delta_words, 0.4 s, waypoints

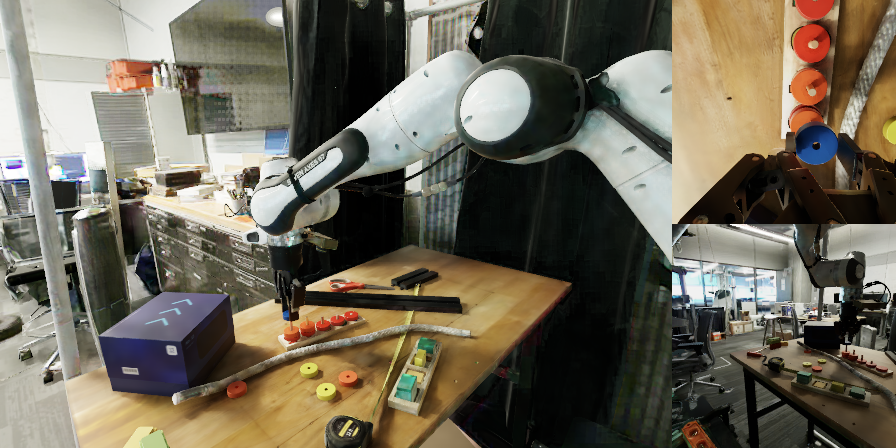R -122 390 736, 0 100 0, 50 0 -87, 36. Camera 471, -1 25 97, 100 5 0

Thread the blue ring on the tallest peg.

R left 1 down 3 away 1 tipaway 0 close 35
